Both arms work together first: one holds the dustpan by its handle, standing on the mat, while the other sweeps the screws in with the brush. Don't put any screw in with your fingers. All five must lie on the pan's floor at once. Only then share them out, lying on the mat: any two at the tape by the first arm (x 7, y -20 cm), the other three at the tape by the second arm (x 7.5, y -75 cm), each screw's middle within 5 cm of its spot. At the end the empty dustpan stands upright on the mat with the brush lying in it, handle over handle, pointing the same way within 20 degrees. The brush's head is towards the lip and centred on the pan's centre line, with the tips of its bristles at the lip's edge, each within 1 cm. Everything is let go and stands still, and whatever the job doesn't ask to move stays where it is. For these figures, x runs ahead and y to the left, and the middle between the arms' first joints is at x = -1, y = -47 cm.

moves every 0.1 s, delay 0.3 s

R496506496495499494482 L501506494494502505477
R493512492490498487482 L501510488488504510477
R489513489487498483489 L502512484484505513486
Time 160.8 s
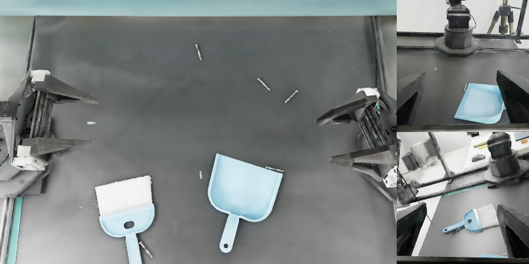C574 R538627280401501489490537592064 L455628288600502498498493400063

R488510488486499483500 L503510482484505514500
R487510488486500483500 L504508482484504514500
R487510488487501483500 L503508482485503515500
R487509487488502482500 L503508482485502516500
R487509487489503482500 L504508482486501517500
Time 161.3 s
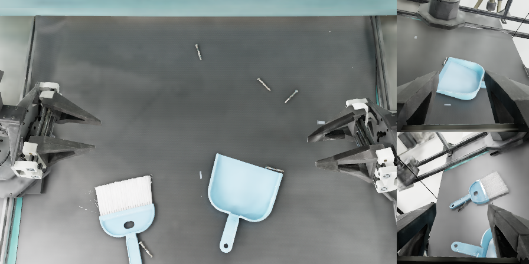C574 R535636277404523486500554584046 L455635283597521491497471404041

R487509487491504483500 L504507481488500517500
R488508488493505483500 L504507482489500517500
R488508488493505483500 L504508482491499517500
R487508488493506483500 L504507482491498517500
R487509489493508482500 L504507482492497518500
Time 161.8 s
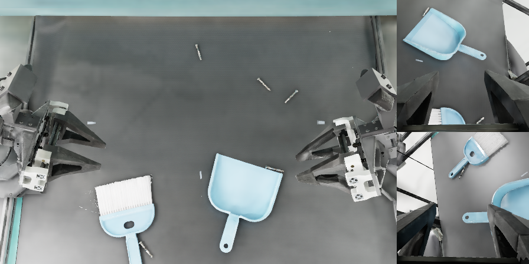C574 R530644272414548484524566571046 L456642276588545483509449414041

R487508488493509483500 L503508482493496518500
R487508488494510483500 L504507482494495518500
R486507488495510484500 L504507481495494518500
R486507488497511484500 L504507482496493518500
R486507488497512484500 L503507483498492518500
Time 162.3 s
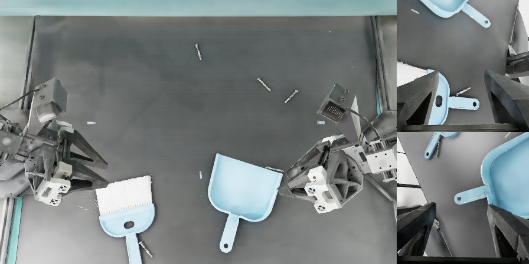C574 R527652268429569487550562560046 L457649271574565481530443423041

R487508488498513484500 L504507483499491517500
R487508489499514485500 L504507482500491517500
R487507489500514486500 L504507482501490516500
R486507489501515486500 L503507483503489516500
R486507489502516487500 L503507482505488515500
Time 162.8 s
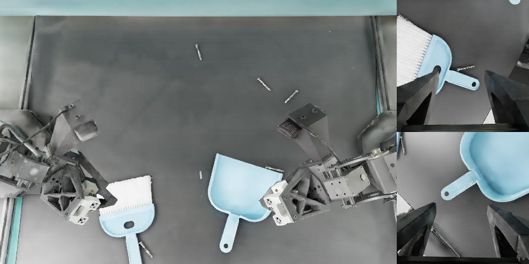C574 R523661263450586495576547545046 L457657264552584486557453433041

R487507489503516488500 L503507482506487514500
R487507489504517489500 L504507483507486513500
R486506489504517490500 L504507483508486512500
R486505489505518491500 L504507483509485511500
R487506489506518491500 L503506483510485510500
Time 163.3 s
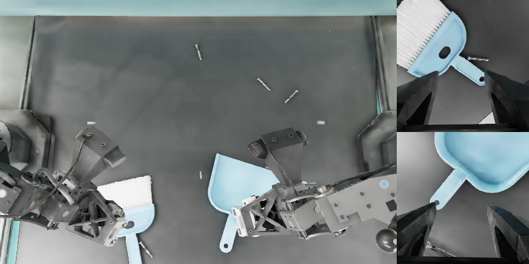C574 R520670258475596508595523522046 L458665256527596501582477448041

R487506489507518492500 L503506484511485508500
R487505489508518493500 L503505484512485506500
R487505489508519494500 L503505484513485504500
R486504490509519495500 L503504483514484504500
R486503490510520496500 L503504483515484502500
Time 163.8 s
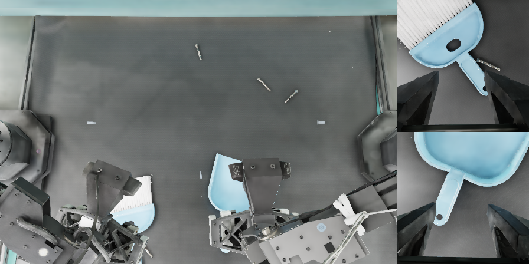C574 R516677253496597522600505496046 L458672250507598521595499469041

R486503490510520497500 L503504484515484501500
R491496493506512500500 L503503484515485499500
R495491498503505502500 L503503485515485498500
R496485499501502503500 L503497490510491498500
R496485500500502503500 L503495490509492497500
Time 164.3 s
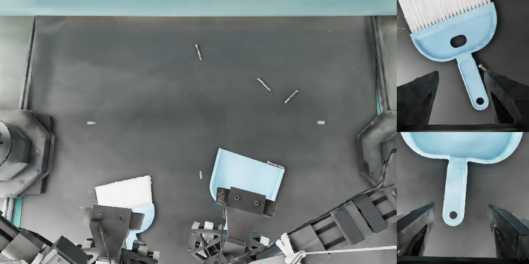C574 R512684249514593534595497470046 L459678244493590543599509496041

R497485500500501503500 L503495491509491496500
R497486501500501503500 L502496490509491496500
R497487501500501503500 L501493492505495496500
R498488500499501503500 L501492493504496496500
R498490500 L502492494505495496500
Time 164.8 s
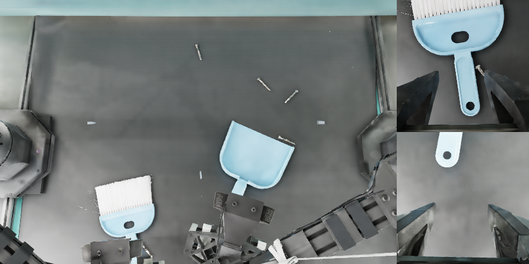C574 R512684249514592536595498468046 L459682240486582556599507514041

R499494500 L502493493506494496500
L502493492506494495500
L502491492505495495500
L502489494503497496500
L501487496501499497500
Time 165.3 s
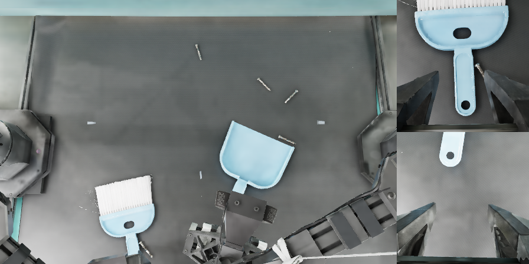C574 R511681249512593535595500468046 L459684238484578561598503522041

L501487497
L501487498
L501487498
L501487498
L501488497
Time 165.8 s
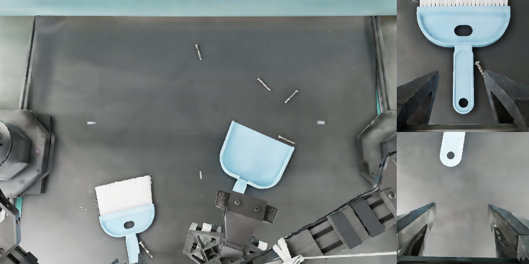C574 R511681249512593535595500468046 L459685237483575564597500525041

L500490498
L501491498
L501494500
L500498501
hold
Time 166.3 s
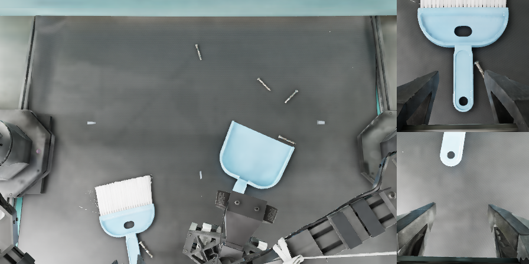C574 R511681249512593535595500468046 L459682236485575564597499525041

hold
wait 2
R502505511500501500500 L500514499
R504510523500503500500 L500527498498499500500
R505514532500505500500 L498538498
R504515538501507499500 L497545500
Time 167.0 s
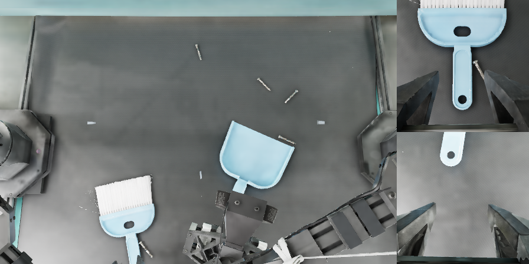C574 R511681249512593535595500468046 L459681236485576563597498525041

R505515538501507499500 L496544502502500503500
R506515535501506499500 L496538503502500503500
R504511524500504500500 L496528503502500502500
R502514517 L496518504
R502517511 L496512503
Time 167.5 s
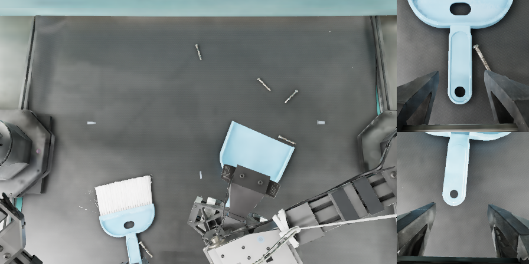C574 R514687262514593534592500461046 L460695234486578561597497525041

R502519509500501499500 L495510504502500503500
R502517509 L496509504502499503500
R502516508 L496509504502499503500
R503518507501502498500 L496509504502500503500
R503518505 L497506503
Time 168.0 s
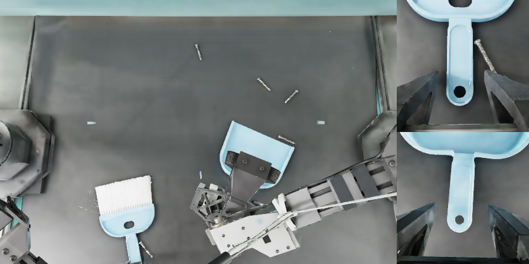C574 R514691266513594533591501459046 L460697234487579560597497526041

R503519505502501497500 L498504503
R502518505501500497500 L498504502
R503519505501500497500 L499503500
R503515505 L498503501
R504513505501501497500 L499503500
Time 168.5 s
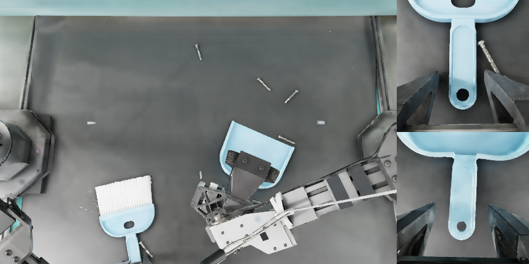C574 R514694267513594533591502458046 L459698235485578561597498526041

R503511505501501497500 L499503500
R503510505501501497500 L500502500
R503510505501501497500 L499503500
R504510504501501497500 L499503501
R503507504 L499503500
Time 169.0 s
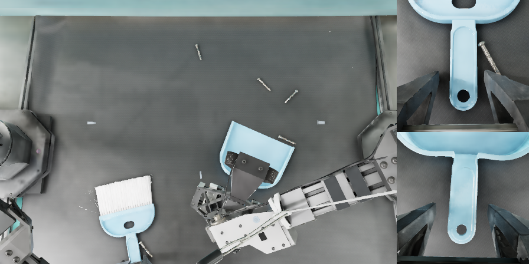C574 R514696267513594533591502459046 L459698235485577562597499526040

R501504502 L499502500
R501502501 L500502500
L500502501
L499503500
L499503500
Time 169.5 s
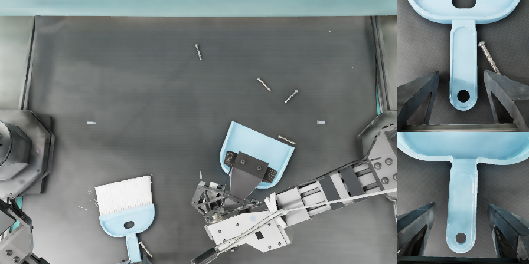C574 R515698268515593533591500458046 L459698235485577562597499526040

L499502500
R500500500500500500460 L500502500500500500460
R500500500500500500460 L499502500500500500460
R500500500500500500467 L501502500500500499473
R500500500500500500477 L501503501500500499476
R500500500500500500477 L502502500500500499476
R500500500500500500477 L502502501500499499476
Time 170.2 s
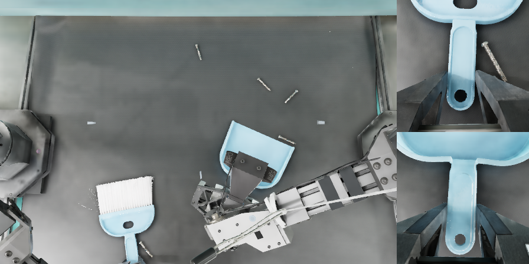C574 R515698268516593533591500458024 L459699235484577562597499525025

L502502501
L501502501
R500492500 L502494500
R500484500 L502486500
R507475499500495501490 L503473504499503499490
R513468497499489502490 L504459506497506499490
R524473498498483503490 L507460510495511498490
R534483497498478502490 L508469514495514497490
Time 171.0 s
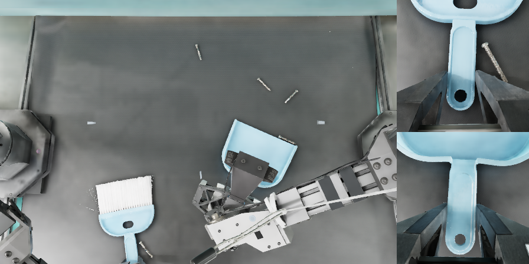C574 R516697268518592534591498458024 L458698235484576563597500525025

R538491499498476502490 L508479517495515497490
R538493501498476502490 L509482519495514497490
R538495504499477502490 L509483519494514497490
R537495506499477502490 L509485521495514497490
R537497508499477502490 L509485522495514497490
